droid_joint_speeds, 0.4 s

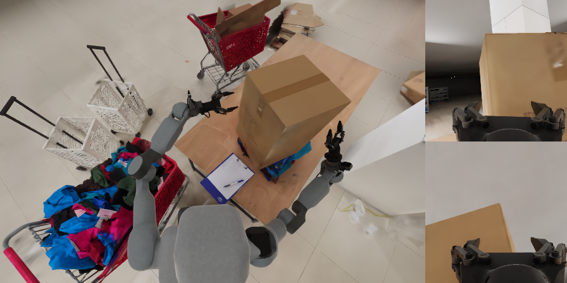R joints 137 -47 -105 59 68 -10 -73, 469 -650 577, 55 26 79, 56 -82 -12, 89. L joints -22 -79 36 -49 -70 1 48, 660 -196 571, 11 -98 18, -99 -13 -10, 89. Camera 61 -41 1284, 45 -3 -89, -6 -100 0

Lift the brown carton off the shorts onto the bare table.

[0.01, 0.02, -0.02, -0.02, 0.00, 0.00, -0.02, 0.00, -0.04, -0.07, 0.00, 0.06, 0.00, 0.02, -0.01, 0.00]
